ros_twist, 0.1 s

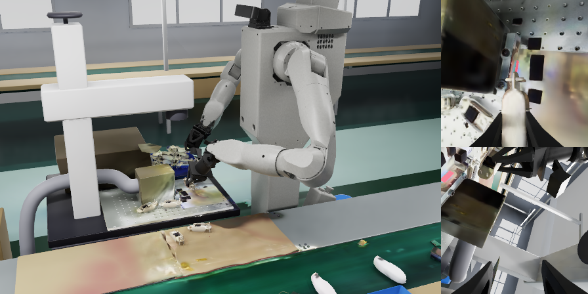R 341 -172 172, 59 80 -5, -32 30 90, 45. L 402 24 89, 37 -53 -76, -93 -17 -34, 20. Camera 898 1690 870, -33 -88 -34, -94 35 0

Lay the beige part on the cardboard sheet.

right_twist: {linear: {x: 0.000, y: 0.000, z: 0.000}, angular: {x: 0.00, y: 0.00, z: 0.00}}
right_gripper: {position: 0.046}
left_twist: {linear: {x: -0.042, y: 0.081, z: -0.024}, angular: {x: 0.06, y: 0.08, z: 0.07}}
left_gripper: {position: 0.016}
